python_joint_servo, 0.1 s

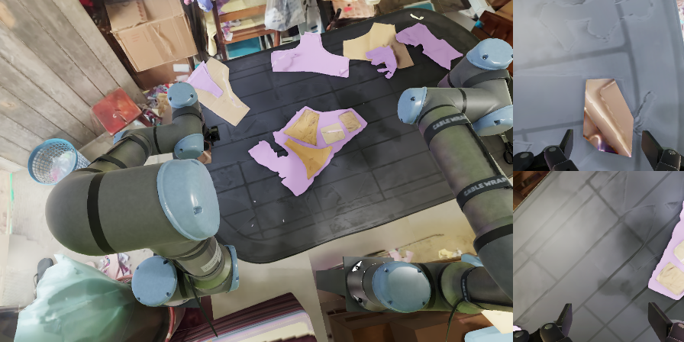R joints -89 -91 -112 -66 89 -155, 475 -437 199, 2 -1 -100, 41 91 0, 85. L joints -79 -102 -128 -41 91 183, 455 261 39, -2 1 -100, -14 99 1, 80. Camera 22 51 1026, 32 1 -95, 2 -100 0
right.servo_j([-1.560, -1.584, -1.953, -1.151, 1.556, -2.714])
right.gripper.move(0.085)
left.servo_j([-1.377, -1.782, -2.226, -0.718, 1.581, 3.188])
left.gripper.move(0.080)

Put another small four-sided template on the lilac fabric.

right.gripper.move(0.086)
left.servo_j([-1.371, -1.789, -2.229, -0.709, 1.578, 3.203])
